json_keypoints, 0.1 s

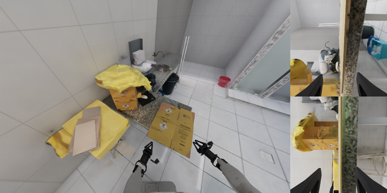R 419 -377 7, 77 64 0, 0 0 -100, 49. L 402 7 14, 87 -49 -1, -2 -2 -100, 48. Base. Camera 155 60 823, 72 0 -70, 0 -100 0
{"right": {"points": [326.4, -453.2, 7.0, 419.1, -377.0, 41.2, 419.1, -377.0, -27.3]}, "left": {"points": [297.4, 66.1, 14.5, 401.1, 6.2, -20.4, 402.2, 7.2, 47.8]}, "base": [0.0, 0.0, 0.000]}

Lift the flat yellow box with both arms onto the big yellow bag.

{"right": {"points": [326.4, -453.3, 7.0, 419.2, -377.0, 42.2, 419.0, -377.0, -28.3]}, "left": {"points": [299.5, 65.6, 10.8, 403.3, 6.4, -25.5, 404.6, 7.0, 44.1]}}
